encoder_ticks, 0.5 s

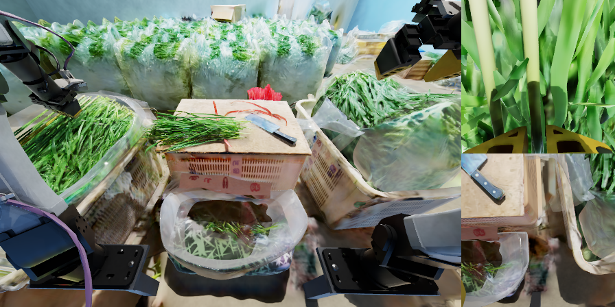R joints -14 76 98 -84 -7 -12, 270 -346 695, 47 1 -88, -1 -100 -2, 93. L joints 33 123 114 -67 5 42, 400 547 517, 24 6 -97, -14 -98 -10, 7. Camera -78 6 801, 72 0 -69, 1 -100 1
1891,2918,3163,1092,1967,1916,93,2427,3442,3341,1280,2102,2523,7

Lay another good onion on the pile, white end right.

1891,2918,3163,1092,1967,1916,93,2428,3364,3315,1275,2100,2524,4
